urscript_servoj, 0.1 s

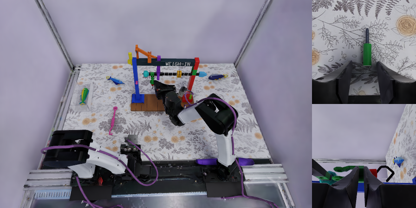R joints 41 117 53 64 32 90, 445 1 171, 99 16 1, 1 0 -100, 10. L joints -92 86 27 -35 -60 -92, 123 132 20, 87 -1 -49, -2 -100 -3, 40. Camera -199 42 899, 57 -4 -82, -3 -100 2
servoj([0.7123, 2.0400, 0.9257, 1.1174, 0.5543, 1.5721]) # right
rq_move(227) # right
servoj([-1.6090, 1.5001, 0.4735, -0.6147, -1.0480, -1.6061]) # left
rq_move(139) # left

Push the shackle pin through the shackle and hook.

rq_move(255) # right
servoj([-1.5864, 1.4856, 0.4596, -0.5350, -1.0443, -1.5448]) # left
rq_move(136) # left
